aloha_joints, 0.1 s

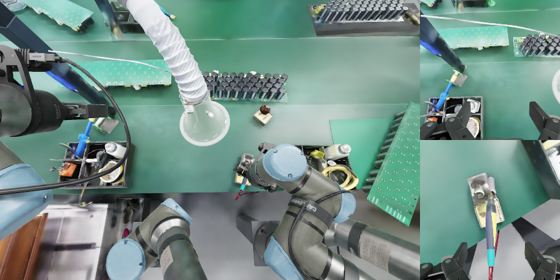R joints -36 -52 -142 -75 91 85, 237 -147 156, 0 0 -100, -52 -85 0, 86. L joints -47 -53 -110 -84 71 40, 377 304 433, 50 0 -87, -1 -100 0, 87. Camera 164 3 807, 34 0 -94, -1 -100 0
[-0.812, -0.932, -1.927, -1.473, 1.244, 0.703, 1.00, -0.635, -0.916, -2.470, -1.313, 1.593, 1.485, 0.98]

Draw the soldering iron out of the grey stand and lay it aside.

[-0.812, -0.932, -1.927, -1.473, 1.244, 0.703, 1.00, -0.657, -0.965, -2.505, -1.231, 1.596, 1.462, 0.52]
